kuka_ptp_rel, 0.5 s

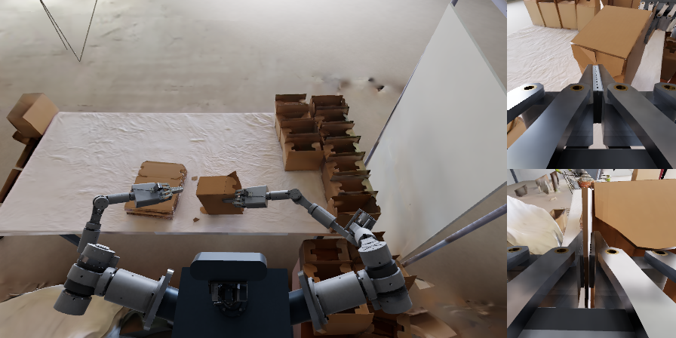R joints -60 85 56 -75 105 42 -76, 445 85 168, 6 95 -29, 100 -8 -6, 2. L joints 73 79 -101 -100 -77 70 48, 471 298 209, 40 -81 -42, -90 -44 -1, 0. Camera -155 -49 1306, 56 1 -83, 1 -100 0

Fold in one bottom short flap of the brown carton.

R: PTP_REL {A1 16.76, A2 -7.05, A3 -11.61, A4 -5.18, A5 -15.67, A6 1.57, A7 33.85}
R: GRIP(0.0)
